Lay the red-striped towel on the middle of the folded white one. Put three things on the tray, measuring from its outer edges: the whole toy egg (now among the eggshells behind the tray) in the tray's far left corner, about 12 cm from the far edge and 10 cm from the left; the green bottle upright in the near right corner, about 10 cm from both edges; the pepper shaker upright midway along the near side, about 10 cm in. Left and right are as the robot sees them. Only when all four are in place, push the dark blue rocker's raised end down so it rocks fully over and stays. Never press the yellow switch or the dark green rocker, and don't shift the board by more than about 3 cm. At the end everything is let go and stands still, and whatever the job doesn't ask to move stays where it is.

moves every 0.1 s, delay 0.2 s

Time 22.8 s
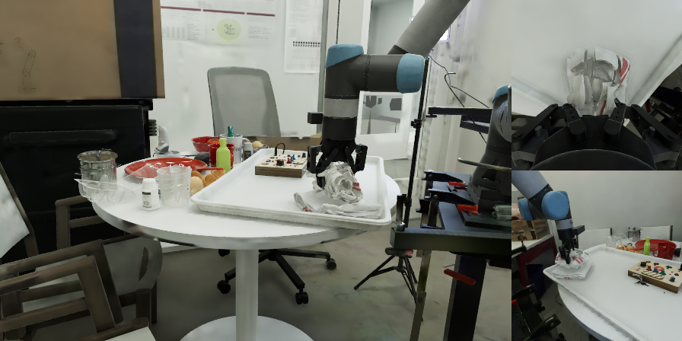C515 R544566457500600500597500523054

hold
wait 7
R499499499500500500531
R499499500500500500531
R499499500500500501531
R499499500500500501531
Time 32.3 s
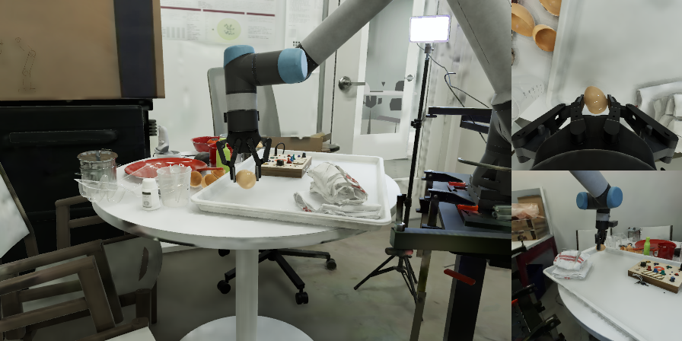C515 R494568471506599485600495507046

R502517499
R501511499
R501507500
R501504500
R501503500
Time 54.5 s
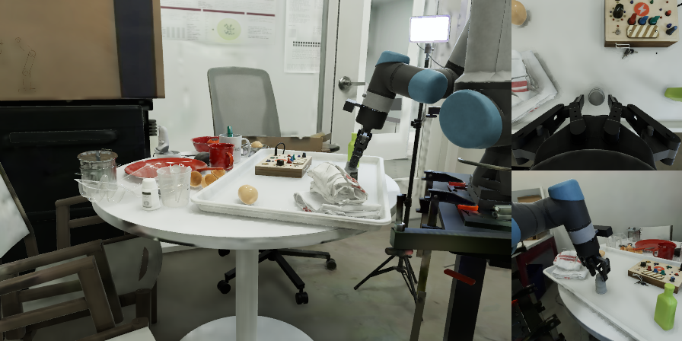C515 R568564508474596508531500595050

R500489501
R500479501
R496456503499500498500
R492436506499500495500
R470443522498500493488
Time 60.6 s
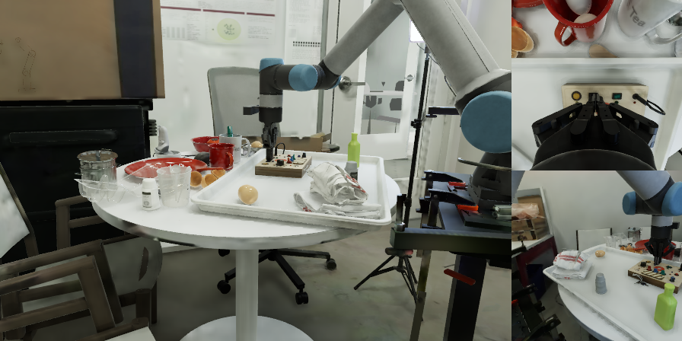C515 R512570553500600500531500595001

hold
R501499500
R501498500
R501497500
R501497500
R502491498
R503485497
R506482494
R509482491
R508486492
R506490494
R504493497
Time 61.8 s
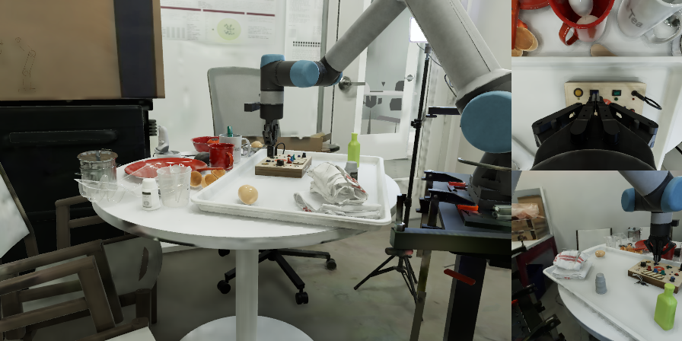C515 R513566552500600500531500595001

R502495498
R501496499
R500498500
hold
hold
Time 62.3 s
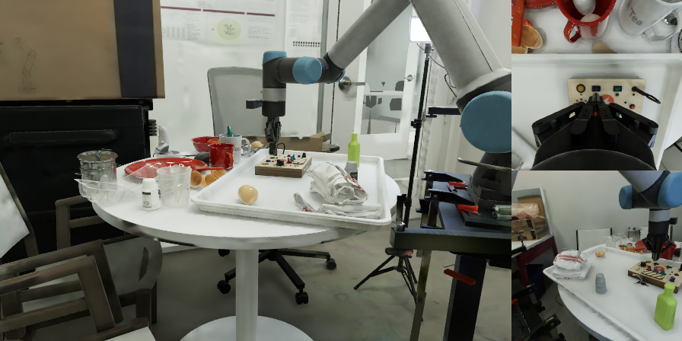C515 R514564550500600500531500595001

hold
hold
R500492501500500500514
R500482501
R503460498500499500513
R506440496500498500513
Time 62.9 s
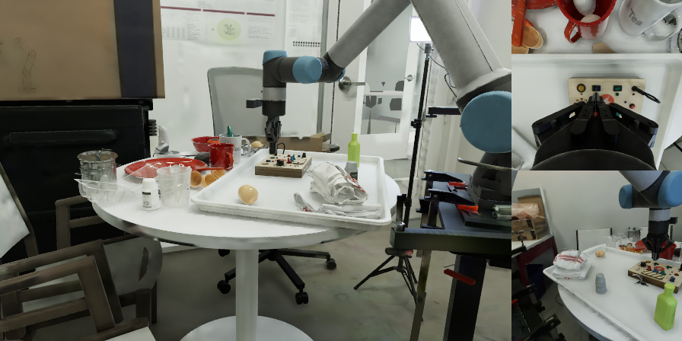C515 R514564550500600500531500595001

R518426485500497500521
R530418476500496500516
R545421464501496500532
R557427454500496500532
R566434447500496500538
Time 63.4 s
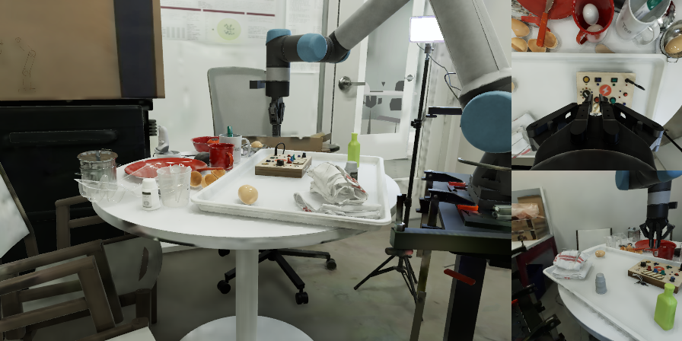C515 R519544547500600500529500596024

R571439443500497500531
R570445444500497500533
R567449446500497500528
R558457452500497500525
R551463458500497500520
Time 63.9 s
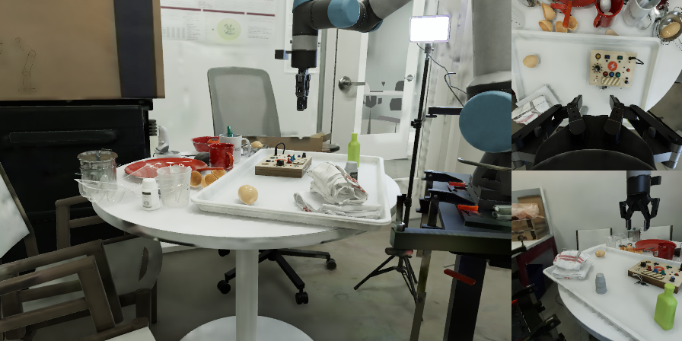C515 R538525530500600500525500597062

R539472467500498500515
R530479475500499500511
R520487484500499500506
R512493490
R507497495
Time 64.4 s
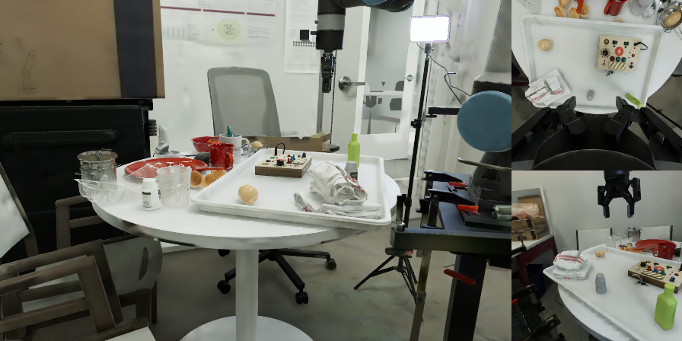C515 R550515520500600500523500597084

R503499497
R502500498
hold
hold
hold
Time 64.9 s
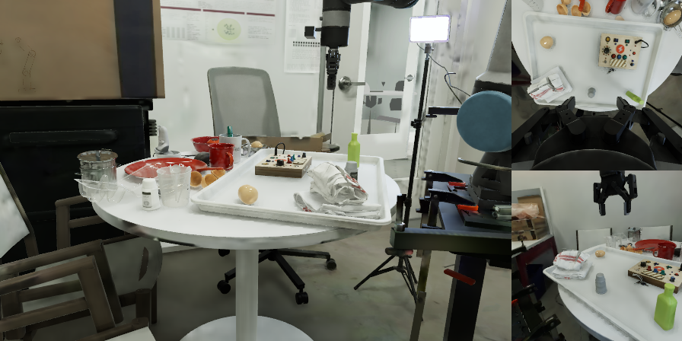C515 R552514518500600500523500597085

hold
hold
hold
hold
hold
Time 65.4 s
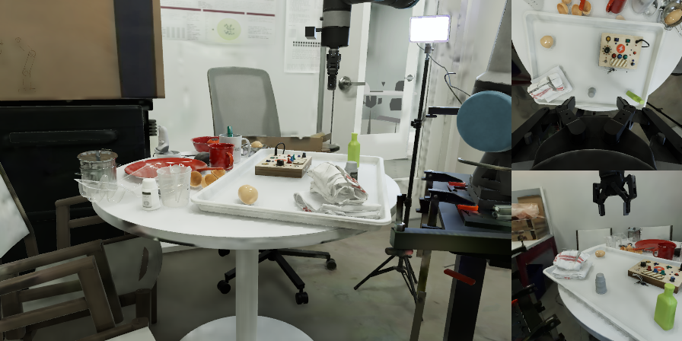C515 R552514518500600500523500597085

hold
hold
hold
hold
hold
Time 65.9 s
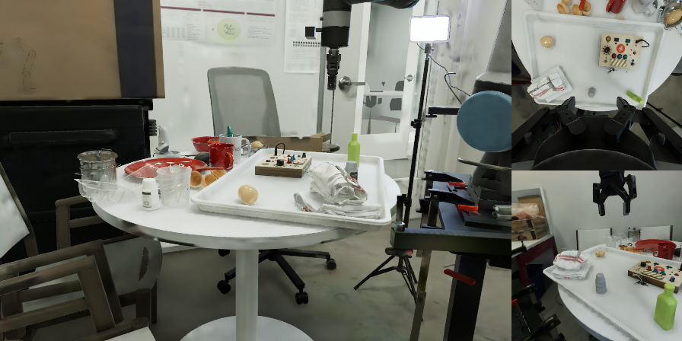C515 R552514518500600500523500597085

done
